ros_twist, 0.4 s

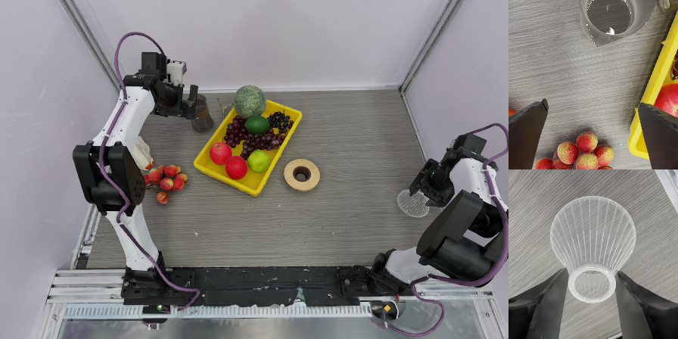R 229 -467 82, 25 -21 -95, -64 -77 1, 45. L 494 272 173, 58 -10 -81, -18 -98 -1, 83. Camera -113 15 853, 50 2 -87, 0 -100 -3

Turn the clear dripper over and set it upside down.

right_twist: {linear: {x: -0.003, y: 0.001, z: -0.031}, angular: {x: 0.01, y: 0.00, z: 0.00}}
right_gripper: {position: 0.001}
left_twist: {linear: {x: 0.089, y: -0.056, z: -0.007}, angular: {x: -0.07, y: -0.45, z: -0.02}}
left_gripper: {position: 0.084}
